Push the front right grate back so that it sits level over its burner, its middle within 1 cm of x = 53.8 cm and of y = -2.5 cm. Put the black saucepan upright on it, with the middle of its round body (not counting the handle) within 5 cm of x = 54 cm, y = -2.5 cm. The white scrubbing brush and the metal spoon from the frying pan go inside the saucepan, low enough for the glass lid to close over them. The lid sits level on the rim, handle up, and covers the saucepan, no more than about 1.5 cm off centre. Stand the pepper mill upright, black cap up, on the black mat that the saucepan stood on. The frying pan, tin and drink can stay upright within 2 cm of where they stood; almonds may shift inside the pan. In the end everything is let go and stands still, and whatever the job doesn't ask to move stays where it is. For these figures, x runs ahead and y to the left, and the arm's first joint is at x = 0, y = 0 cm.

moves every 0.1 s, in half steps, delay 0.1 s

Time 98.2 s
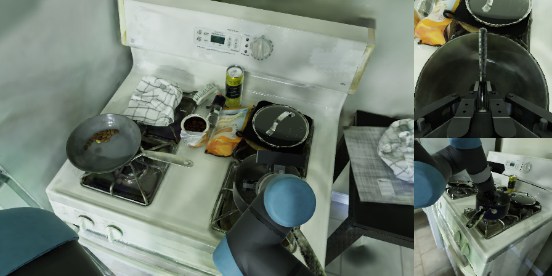C553 R536669341508584553599500485008

R498520495
R498510495
R499504497
hold
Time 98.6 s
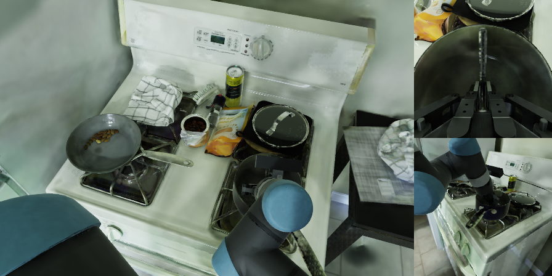C553 R536672341508584553599500485008

hold
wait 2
R500502500500500500514
R500502500500500500512
R500490500500500500512
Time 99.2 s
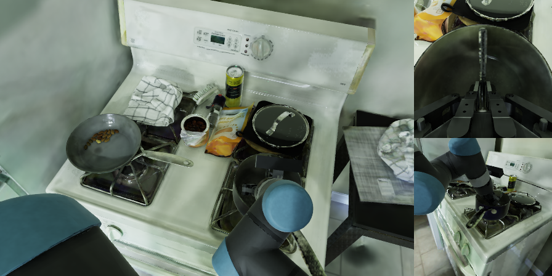C553 R536672341508584553599500485012

R498478499
R501468498
R500466500
R502462501
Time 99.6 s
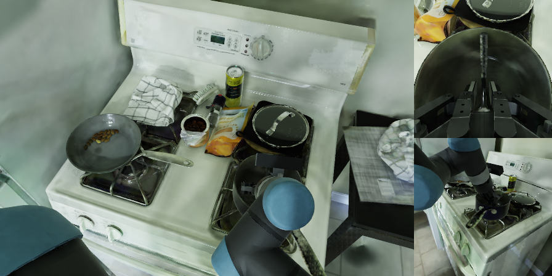C553 R535670340507585553599501485020

R501462503
R503462503501500498509
R503462503501500498509
R502460505501500498516
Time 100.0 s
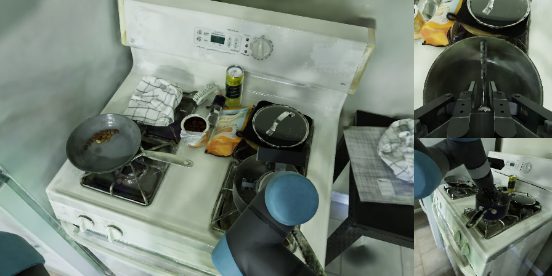C553 R535664340507585552599501485024

R502460505503500499508
R502460505503500499515
R502462505503500499508
R502472505501500498508
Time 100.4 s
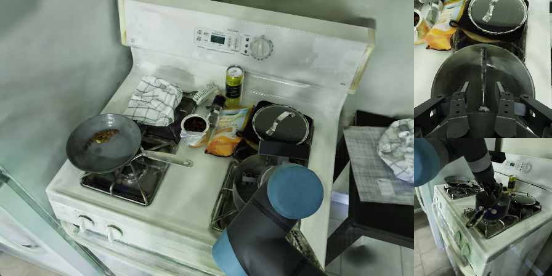C553 R535658340507585553599501485044

R502482505
R501490503
R501492503
R501492503
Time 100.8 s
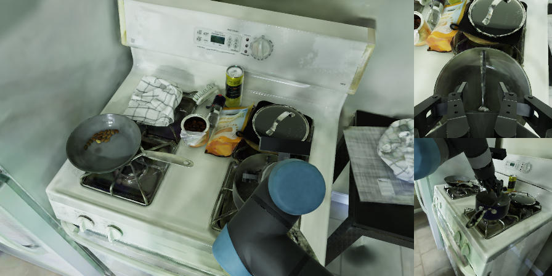C553 R536657340508585552599501485044

R501492503
R501494503
hold
hold
